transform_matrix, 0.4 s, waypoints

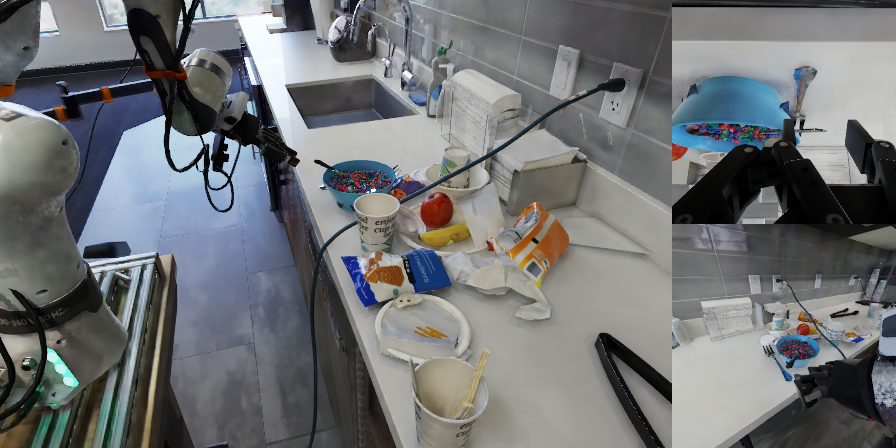R 400 472 96, 77 -2 -64, 2 100 0, 42. Camera 300 -542 560, 16 82 -55, 97 -22 -5
matrix: -0.642 0.024 0.766 0.400 0.013 1.000 -0.020 0.472 -0.766 -0.003 -0.642 0.096; gripper: 0.042

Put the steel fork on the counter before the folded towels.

matrix: -0.646 0.029 0.763 0.462 0.018 1.000 -0.023 0.469 -0.764 -0.001 -0.646 0.018
